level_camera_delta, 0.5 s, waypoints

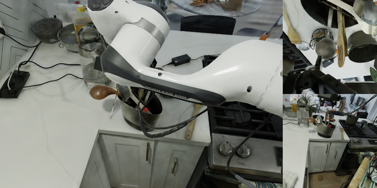R -12 468 578, 21 88 43, -90 0 43, 84. Camera 791, 0 73 69, 100 0 0

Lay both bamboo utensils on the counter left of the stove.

R510538536506497497468
